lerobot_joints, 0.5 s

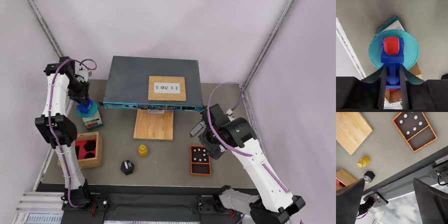R joints 32 67 86 -86 11 74, 187 -193 277, 41 4 -91, -64 -71 -31, 88. L joints 10 129 139 -85 6 18, 444 381 190, 27 -6 -96, -14 -99 2, 22. Camera -140 -46 964, 57 -1 -82, 2 -100 3
{"right_j1.pos": 31.6, "right_j2.pos": 66.8, "right_j3.pos": 85.8, "right_j4.pos": -86.2, "right_j5.pos": 11.5, "right_j6.pos": 73.9, "right_grip.pos": 100, "left_j1.pos": 9.8, "left_j2.pos": 128.6, "left_j3.pos": 139.0, "left_j4.pos": -84.7, "left_j5.pos": 5.9, "left_j6.pos": 17.5, "left_grip.pos": 25}

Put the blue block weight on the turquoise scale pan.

{"right_j1.pos": 31.6, "right_j2.pos": 66.8, "right_j3.pos": 86.0, "right_j4.pos": -86.2, "right_j5.pos": 11.4, "right_j6.pos": 73.9, "right_grip.pos": 100, "left_j1.pos": 9.7, "left_j2.pos": 122.5, "left_j3.pos": 128.5, "left_j4.pos": -76.8, "left_j5.pos": 6.2, "left_j6.pos": 17.8, "left_grip.pos": 0}
